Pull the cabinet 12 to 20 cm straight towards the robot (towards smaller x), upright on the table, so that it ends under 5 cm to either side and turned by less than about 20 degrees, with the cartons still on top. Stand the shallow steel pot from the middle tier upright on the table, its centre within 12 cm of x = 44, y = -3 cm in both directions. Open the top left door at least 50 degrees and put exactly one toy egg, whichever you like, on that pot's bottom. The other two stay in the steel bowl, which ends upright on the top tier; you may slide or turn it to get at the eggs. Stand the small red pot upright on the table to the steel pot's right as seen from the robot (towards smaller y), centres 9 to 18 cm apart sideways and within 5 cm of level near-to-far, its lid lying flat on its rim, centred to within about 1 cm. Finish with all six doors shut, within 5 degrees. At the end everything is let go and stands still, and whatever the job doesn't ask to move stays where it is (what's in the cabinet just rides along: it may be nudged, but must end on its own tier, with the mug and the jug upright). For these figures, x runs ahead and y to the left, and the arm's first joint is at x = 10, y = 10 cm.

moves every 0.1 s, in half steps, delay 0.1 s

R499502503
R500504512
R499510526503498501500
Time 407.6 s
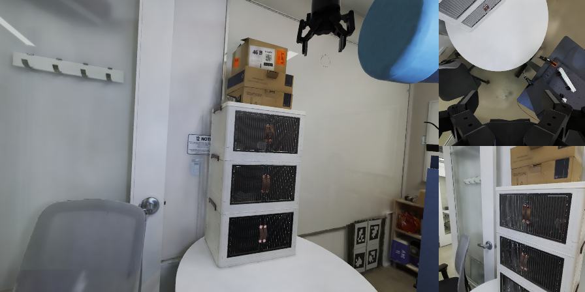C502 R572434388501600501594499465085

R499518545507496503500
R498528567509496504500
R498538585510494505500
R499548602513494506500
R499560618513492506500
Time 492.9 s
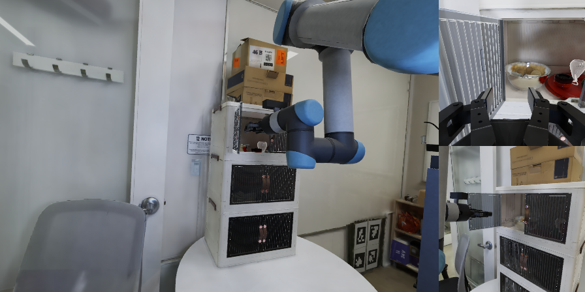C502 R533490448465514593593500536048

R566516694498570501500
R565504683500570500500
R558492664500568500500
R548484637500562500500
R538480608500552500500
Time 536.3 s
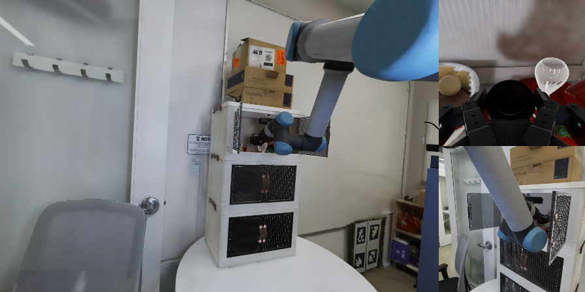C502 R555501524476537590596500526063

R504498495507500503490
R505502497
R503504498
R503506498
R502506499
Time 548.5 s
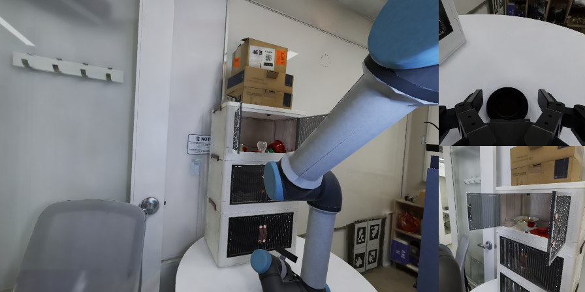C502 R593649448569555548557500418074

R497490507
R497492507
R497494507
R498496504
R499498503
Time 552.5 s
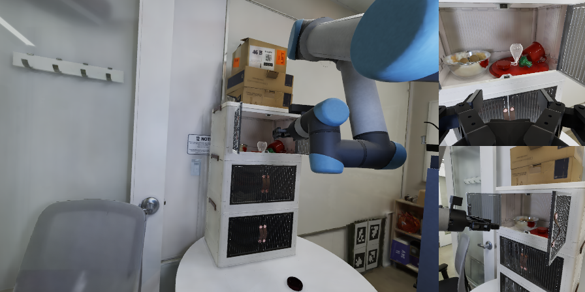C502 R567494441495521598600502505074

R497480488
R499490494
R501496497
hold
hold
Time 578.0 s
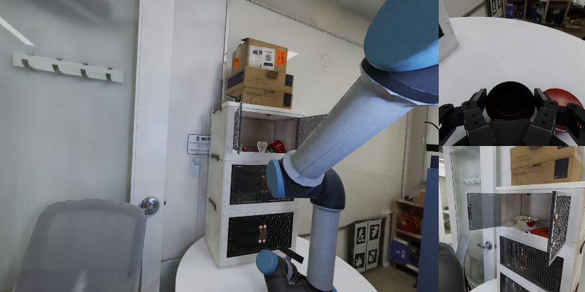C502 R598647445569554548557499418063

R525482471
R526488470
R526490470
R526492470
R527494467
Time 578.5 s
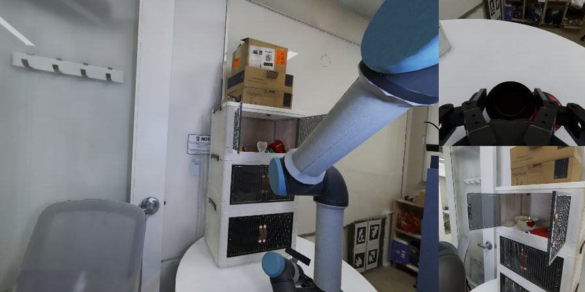C502 R602645439569554548557499418063

R528496465
R527496463
R527498460
R525500461
R525502461
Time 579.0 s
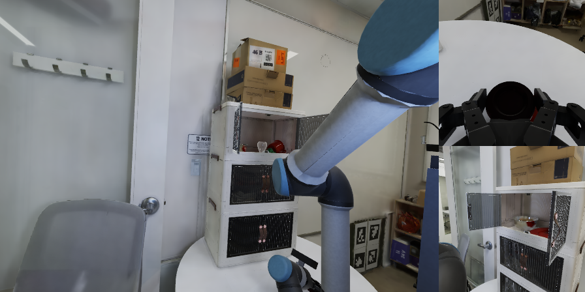C502 R606645434569554548557500418063

R519508470
R514514480
R509516488
R505516492
R502516496
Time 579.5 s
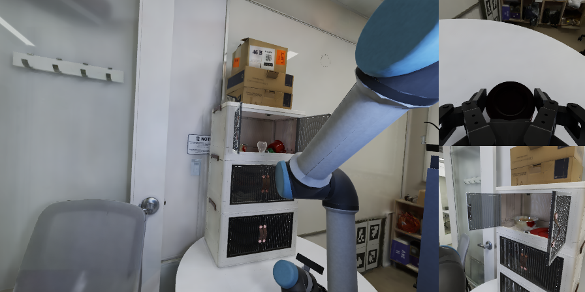C502 R608646430569554548557500418063

R502514499
R500510500
R500508500
R500504500500500500517
R500502500500500500517
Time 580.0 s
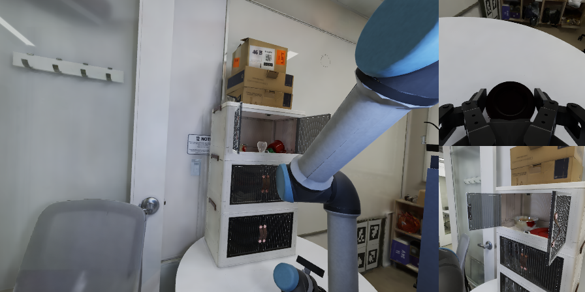C502 R609648430569554548557500418063

R500500500500500500517
R500500500500500500517
R501500502500500500517
hold
hold
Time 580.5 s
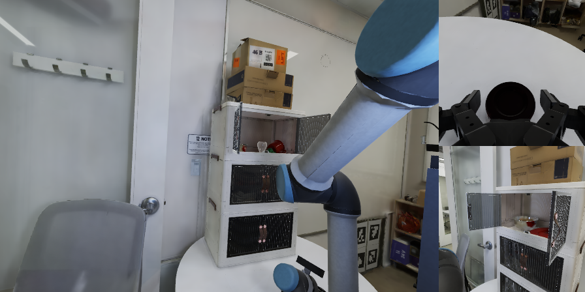C502 R609648430569554548557500418080

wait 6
R493492497
R489484493
R485478490
R483470492
R481466493
R480464494
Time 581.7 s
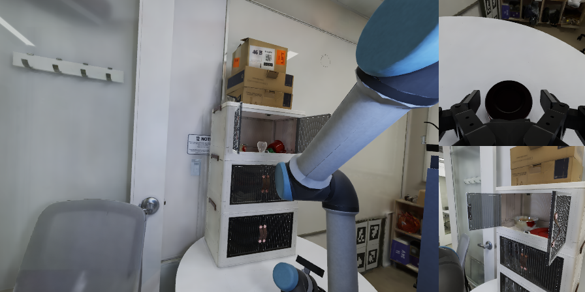C502 R607647428569555548557499418080

R480462494
R480462494
R484468496
R488476500
R492484502
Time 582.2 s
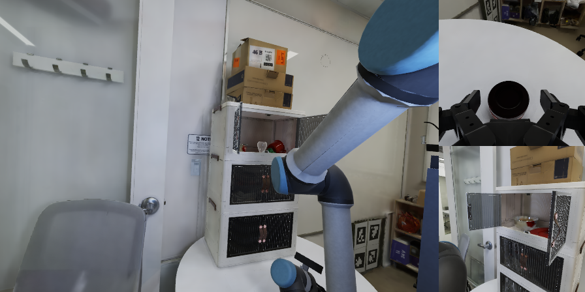C502 R605642426569555548557499418080

R496488505
R497490507
R497492507
R497492507
R498494504
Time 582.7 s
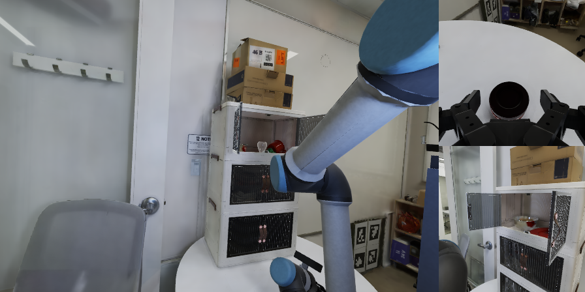C502 R604641426569554548557499418080

R499496503
hold
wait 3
R500498504499498503500
R505480523500496504500
R507454550502490511500
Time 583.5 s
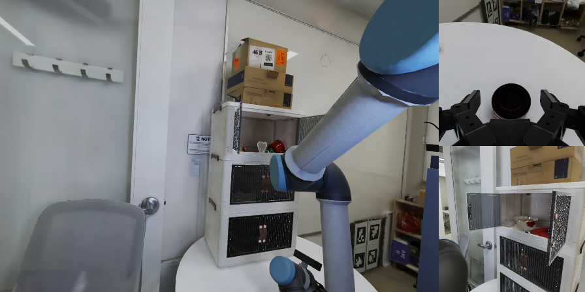C502 R604640427569554548557500418080

R514416581504482514500
R523374610507474519500
R532326633511466519500
R542276646516458518500
R536312614514466512500
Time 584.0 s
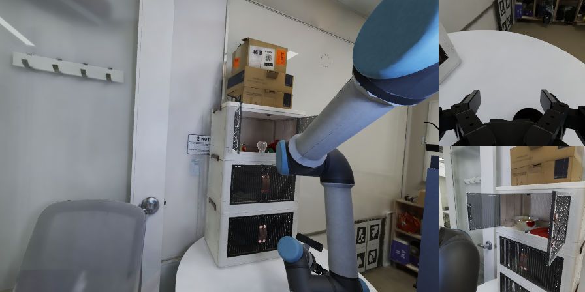C502 R606626440559558556565507424080

R543276609519460507500
R549238599524456502500
R540284577521464499500
R545240566526458493500
R533306543519468493500
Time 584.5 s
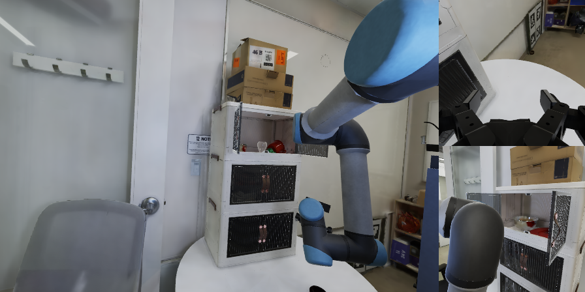C502 R612592457543554572579517441080

R537260534525462487500
R536220520530458480500
R528268511526466482500
R526238496528462473500
R518230480530462468500
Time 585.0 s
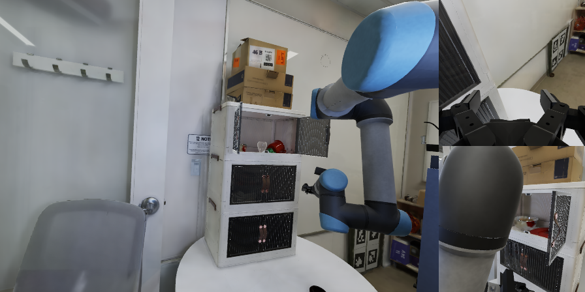C502 R618556462531541586590517460080

R513288478524470474500
R505284466525470471500
R499298461522472470500
R496316458520476471500
R493352462516480476500
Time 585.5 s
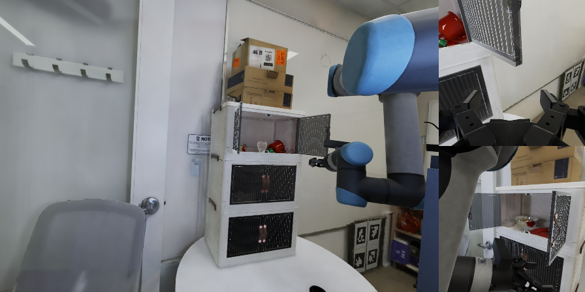C502 R619522458520525595597508477080

R495400473510486482500
R497442483507492489500
R498470492503496493500
R500486496
R499494498
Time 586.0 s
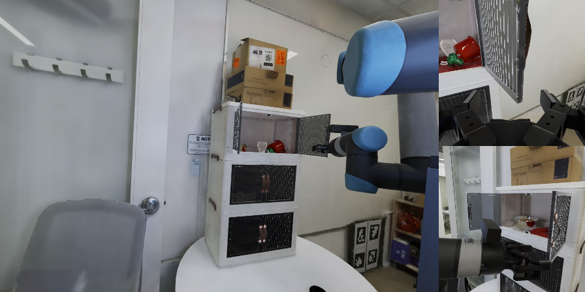C502 R619507455516518597599500484080

hold
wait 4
R500500512
R500500523
R500500535
R498500543
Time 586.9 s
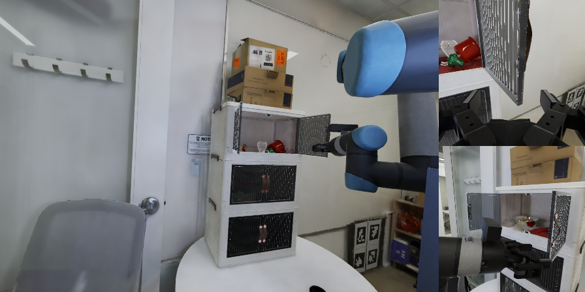C502 R619506455515518597599500484080

R498500546
R497500549
R493500546
R488500545
R478500530
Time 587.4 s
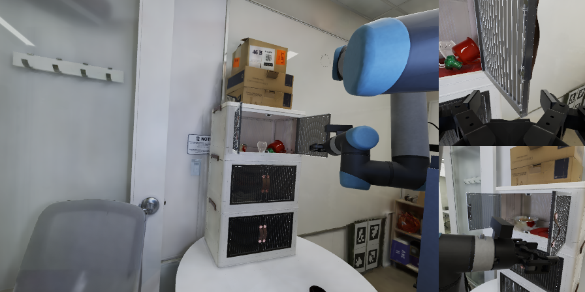C502 R618506462515518597599500484080

R470500516
R462500502
R457500495
R454500490
R453500489
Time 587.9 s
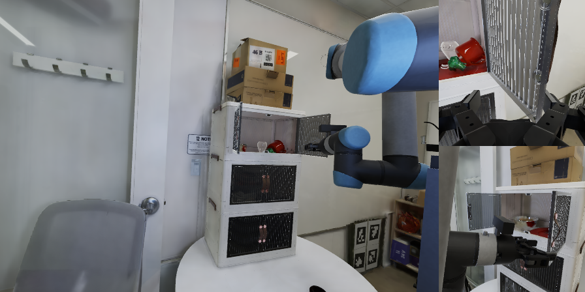C502 R614506464515518597599500484080

R452502487
R452502487
R451504488
R451504488
R450506491
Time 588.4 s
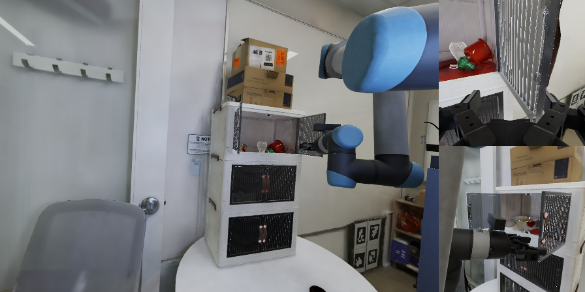C502 R607506462516517597599499484080

R450506491
R449506493
R449508493
R449508496
R450508498
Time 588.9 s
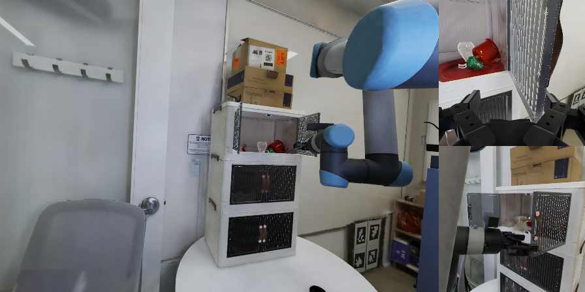C502 R600505462516517597599499484080

R451508500
R450506502
R451506504
R449506505500498500500
R450504507500494500500
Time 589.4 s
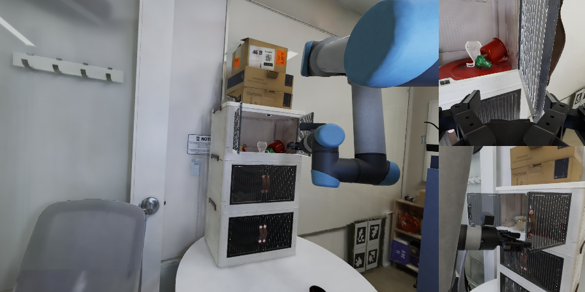C502 R593506462515517597599500484080

R450504510501492502500
R451504511501490502500
R452504513501490502500
R451504516500488500500
R452504517498488501500
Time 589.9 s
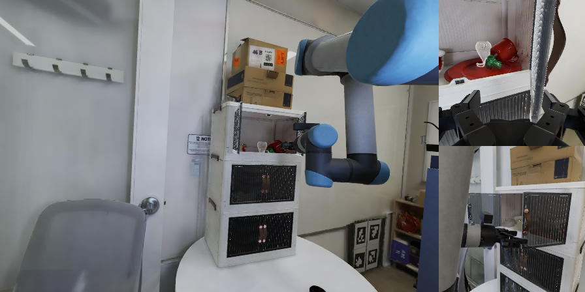C502 R586506463512517598599500488080

R451504520498486501500
R452502522498484501500
R452502522500484500500
R453500524500482500500
R453500526500482500500
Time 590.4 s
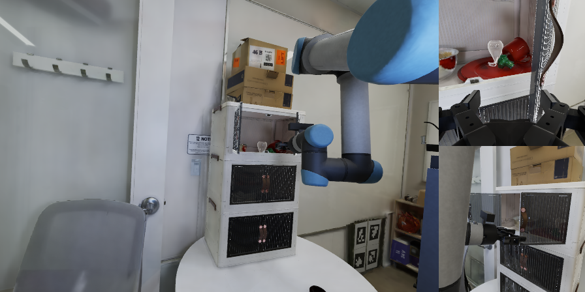C502 R579506466505518598600500495080

R454500528500482500500
R455500530500482500500
R458500530500482500500
R459500532500482500500
R460500534500482500500
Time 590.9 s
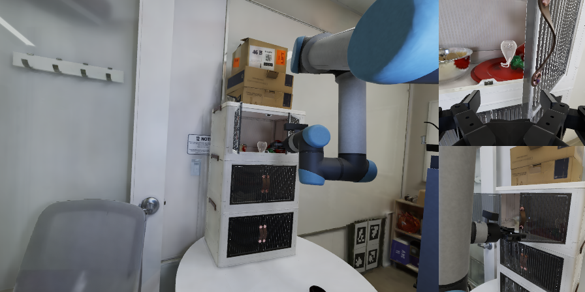C502 R573507470496518598600500504080

R461500536500482500500
R464500536500482500500
R471500529500486500500
R475500529500486500500
R479500527500486500500
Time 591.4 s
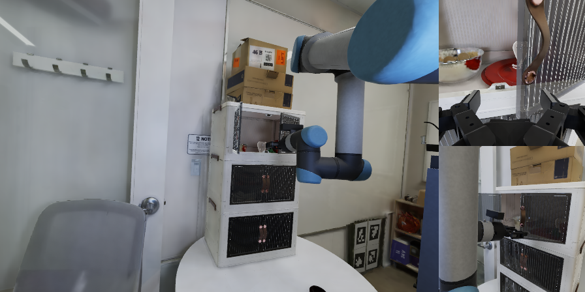C502 R568507474487518598599500513080

R482500528500488500500
R483500527500488500500
R486500527500488500500
R488500526500490500500
R490498525500490500500
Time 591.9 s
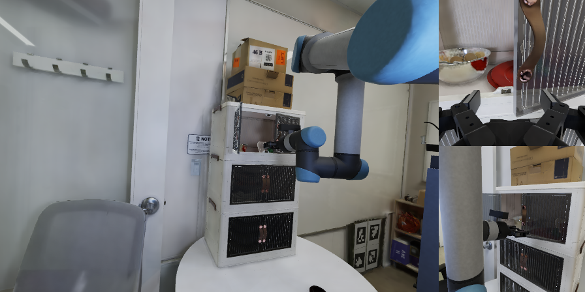C502 R565507478481518596598500520080

R491498524500490500500
R492498521502492499500
R493498519502492499500
R494500518502494499500
R495500515500494500500
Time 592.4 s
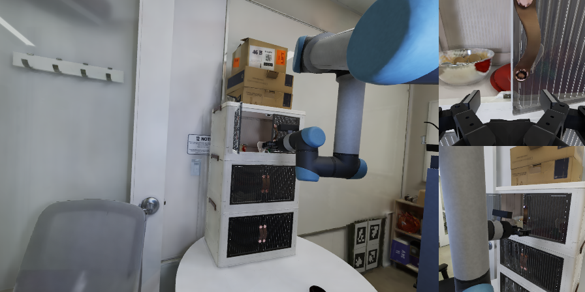C502 R564506481476518596597500524080

R495502515
R496504512500494500500
R496504512
R496502512
R496504509
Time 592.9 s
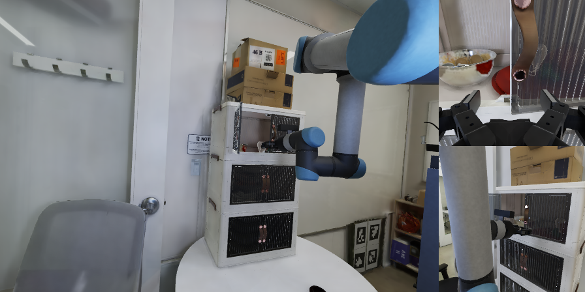C502 R563506483474517595596500527080

R496506509498496501500
R496506509
R496506509
R496506509498496501500
R496504509
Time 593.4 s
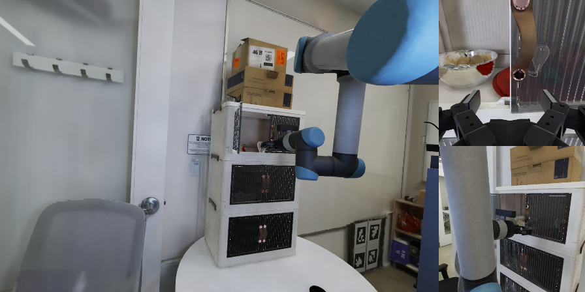C502 R563506485472517594596500529080

R496504509
R498504508500496500500
R497504507
R499504505
R498506504
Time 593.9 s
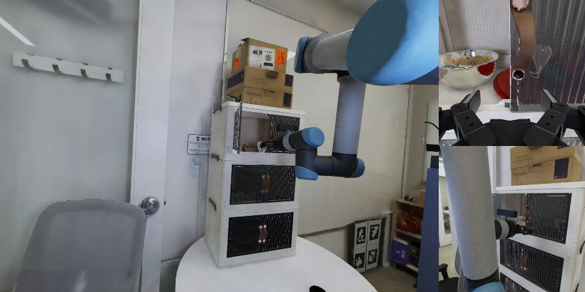C502 R562506486470517594595500530080

R499506503
R498506501
R500508500
R500506500
R500506500
hold
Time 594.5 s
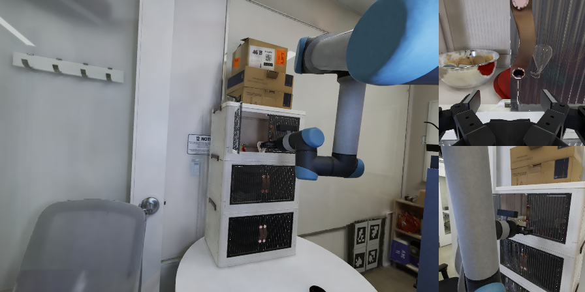C502 R562506486470517594595500531080

hold
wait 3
R488502484500496500500
R458512439500488500500
R415522372500474500500
R371528300500462500500
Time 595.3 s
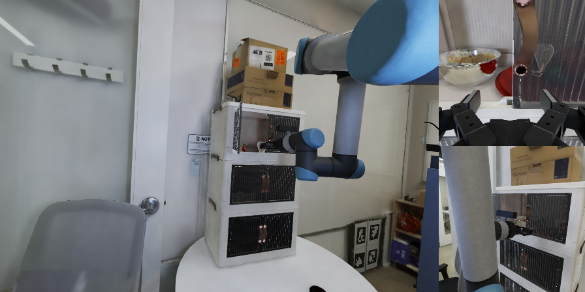C502 R560507484468517593595500532080

R386522321500466500500
R367514277500458500500
R358498247500454500500
R386494293500462500500
R384480275500458500500
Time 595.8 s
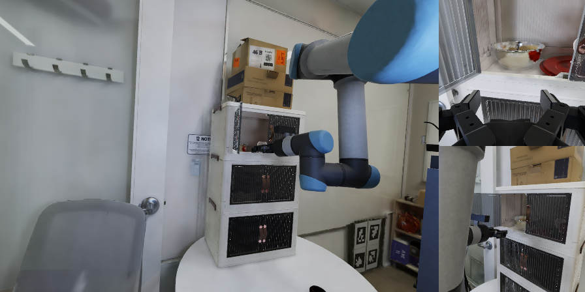C502 R542511454451517585587500550080

R398472290500462500500
R416470319500466500500
R440476370500476500500
R462484418500484500500
R479490454500492500500
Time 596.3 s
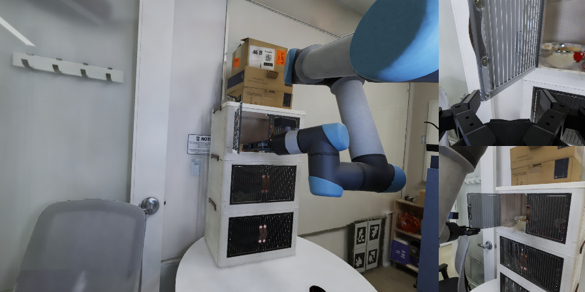C502 R528507426436517575576500565080

R488494477
R494496487
R496498493
R497498495
hold
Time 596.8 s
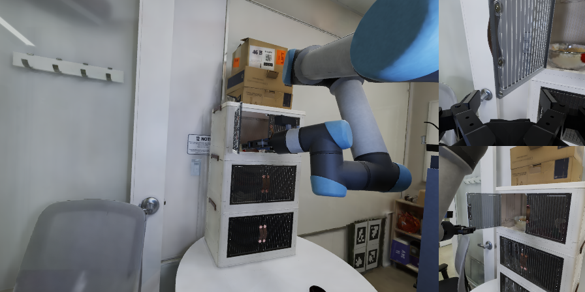C502 R527506422434517573575500567080

hold
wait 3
R492500510
R485500518
R476500526
R472498531
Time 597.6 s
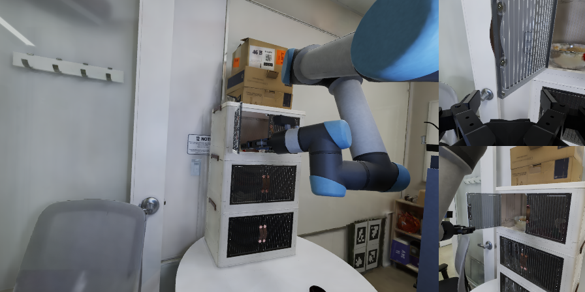C502 R525507422434518573574500567080

R470498535
R469496538
R470496539
R471496541
R472496543
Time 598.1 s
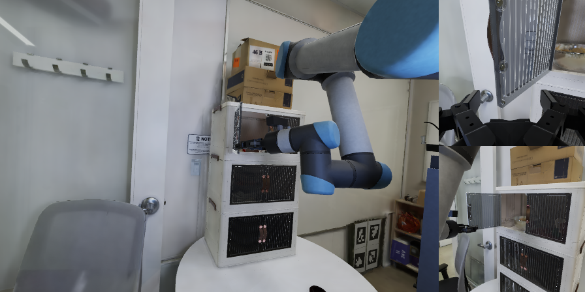C502 R521507427434518573574500567080

R473494544
R476494545
R477494547
R495494538501504502500
R512494530501506502500
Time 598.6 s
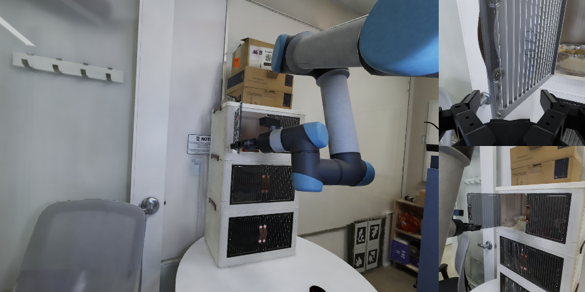C502 R517507433434518573574500567080

R527494521501510502500
R539494514502510499500
R546494510502512499500
R548496506500512500500
R551496504500512500500
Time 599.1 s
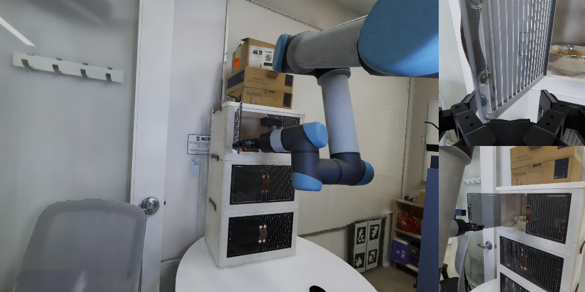C502 R520507435437518576577500564080

R551498504500512500500
R553500506500514500500
R553500506500514500500
R553502506500514500500
R552502508500514500500
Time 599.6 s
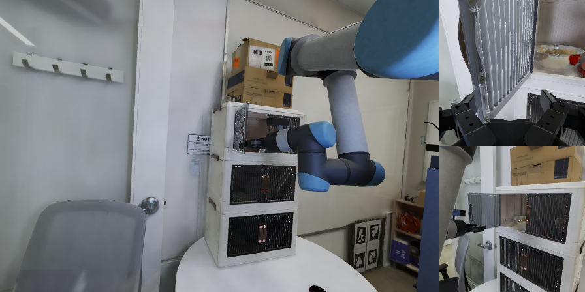C502 R527506436442517579580500559080

R552502508500512500500
R553500510500512500500
R553500510500512500500
R551500511500512500500
R552502513500514500500
